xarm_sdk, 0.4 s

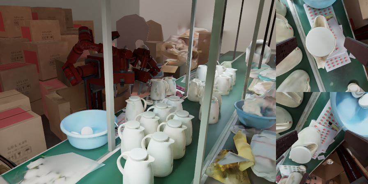R 287 -186 278, -1 0 -100, -82 -57 1, 94. L 293 -44 265, -13 -35 -93, -94 35 -1, 94. Camera 1133 -1244 794, -53 78 -34, 83 56 0
right.set_servo_cartesian([287.3, -185.6, 278.1, 179.6, 0.6, -55.4])
right.set_gripper_position(850)
left.set_servo_cartesian([292.7, -43.9, 265.3, -179.6, -22.1, -110.6])
left.set_gripper_position(848)

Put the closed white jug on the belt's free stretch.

right.set_servo_cartesian([288.9, -190.1, 278.8, 179.7, 0.5, -55.2])
right.set_gripper_position(849)
left.set_servo_cartesian([291.5, -49.0, 269.4, -179.3, -22.0, -110.7])
left.set_gripper_position(847)
